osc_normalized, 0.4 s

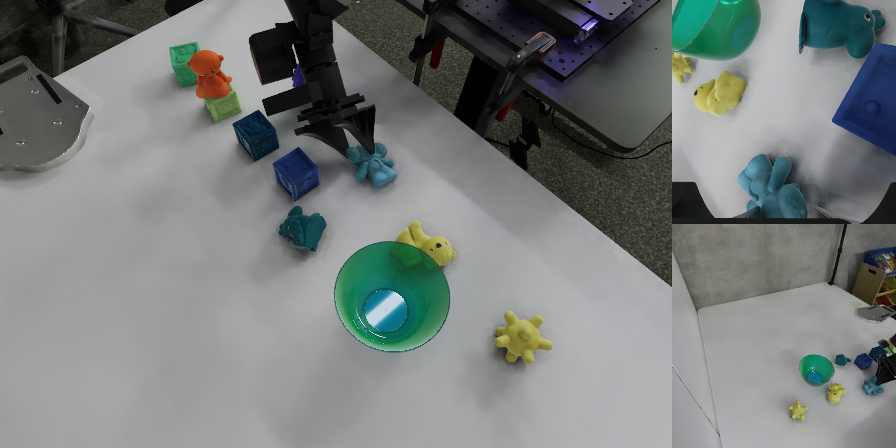R 437 -50 28, 26 71 -65, 44 -69 -58, 45. Camera 756 258 627, -29 -34 -89, -75 66 -1

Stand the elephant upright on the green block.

[0.005, -0.002, -0.003, 0.005, 0.002, -0.001, 0.09]
